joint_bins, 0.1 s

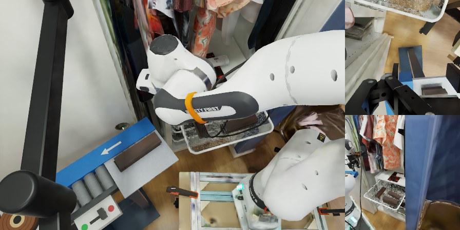R joints 55 -15 0 -148 -3 132 -65, 342 -241 224, -2 1 -100, -53 84 2, 68. Camera 322 146 968, 1 -45 -89, -100 -2 0

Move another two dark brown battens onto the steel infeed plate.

125 128 125 125 125 131 125 195
